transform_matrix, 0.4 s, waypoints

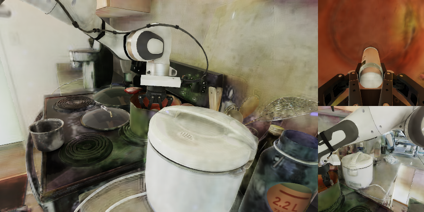R 671 116 80, -6 -12 -99, 87 -49 1, 43. Camera 352 -399 392, 50 77 -39, 85 -52 8
matrix: 0.483 0.874 -0.062 0.671 0.865 -0.487 -0.124 0.116 -0.139 0.006 -0.990 0.080; gripper: 0.043

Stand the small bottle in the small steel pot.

matrix: 0.483 0.874 -0.063 0.671 0.865 -0.487 -0.125 0.117 -0.139 0.006 -0.990 0.139; gripper: 0.003
